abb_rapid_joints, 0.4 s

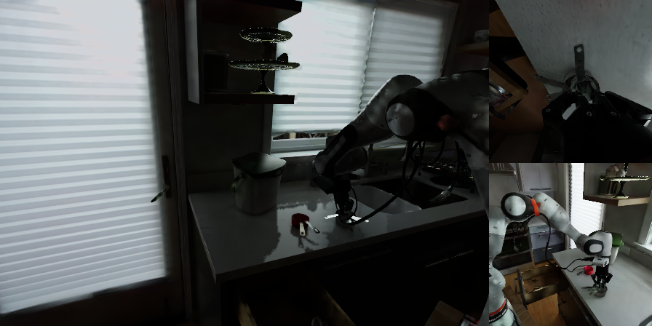R joints 12 26 -40 -114 5 130 93, 514 -289 45, -17 -15 -97, 84 -53 -6, 22. Camera 54 616 537, 76 -59 -29, -61 -80 2
MoveAbsJ [12.2,26.4,-39.8,-113.7,5.3,130.0,92.6], vmax, fine, tool0;
g_MoveTo 22.3;

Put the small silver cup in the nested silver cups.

MoveAbsJ [12.1,25.9,-39.7,-113.9,5.3,129.5,92.4], vmax, fine, tool0;
g_MoveTo 38.0;
